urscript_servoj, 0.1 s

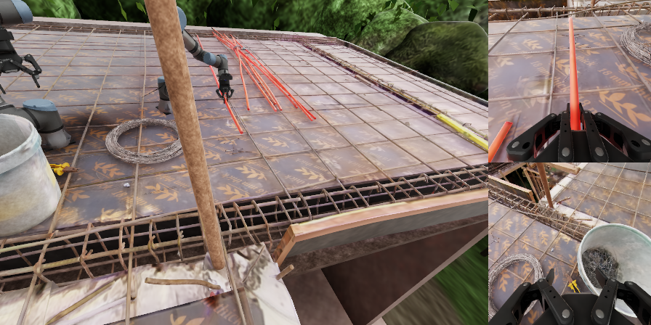R joints -72 -53 -111 -77 83 16, 371 -404 426, 49 2 -87, 0 -100 -2, 88. L joints 0 -88 -132 -72 58 128, 280 633 88, 54 -33 -78, -53 -85 0, 21. Camera 1401 -472 796, -49 61 -62, 72 68 10
servoj([-1.2606, -0.9198, -1.9409, -1.3513, 1.4408, 0.2753]) # right
rq_move(0) # right
servoj([-0.0058, -1.5423, -2.3085, -1.2550, 1.0058, 2.2272]) # left
rq_move(194) # left

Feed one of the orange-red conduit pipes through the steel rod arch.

servoj([-0.0567, -1.5217, -2.3376, -1.2159, 0.9861, 2.1710]) # left
rq_move(255) # left
